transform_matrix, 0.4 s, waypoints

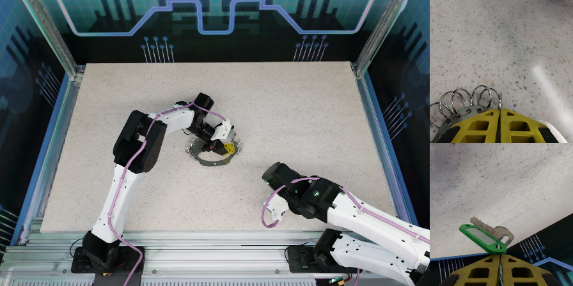R 205 -216 128, 66 -11 -75, 54 77 35, 3. L 356 -52 17, -32 -77 -55, -93 37 3, 2. Camera -159 -2 953, 50 1 -86, 0 -100 -1
right matrix: -0.531 0.536 0.656 0.205 0.632 0.767 -0.115 -0.216 -0.565 0.353 -0.746 0.128; gripper: 0.003
left matrix: -0.177 -0.930 -0.323 0.356 -0.518 0.368 -0.772 -0.052 0.837 0.031 -0.547 0.017; gripper: 0.002

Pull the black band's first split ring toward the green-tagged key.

right matrix: -0.530 0.536 0.657 0.205 0.633 0.766 -0.114 -0.216 -0.564 0.356 -0.745 0.128; gripper: 0.000
left matrix: -0.189 -0.930 -0.316 0.358 -0.509 0.368 -0.778 -0.054 0.840 0.014 -0.543 0.021; gripper: 0.000
